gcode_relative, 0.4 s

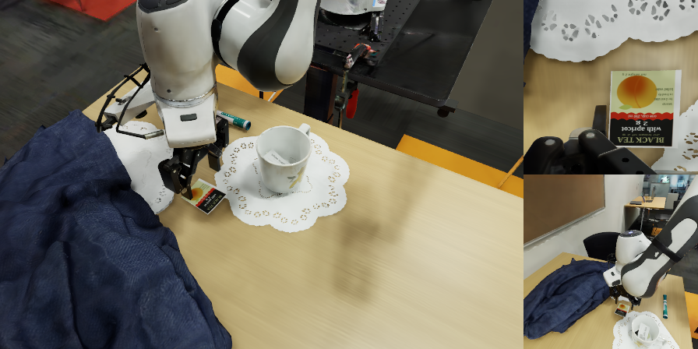R 570 -24 36, 0 -1 -100, -100 9 0, 72. Camera 937 309 615, -56 -32 -76, -49 87 -1

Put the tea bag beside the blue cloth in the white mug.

G91 G1 X0.0 Y-0.6 Z-11.0 A0.0 B0.0 C0.0 S71.6
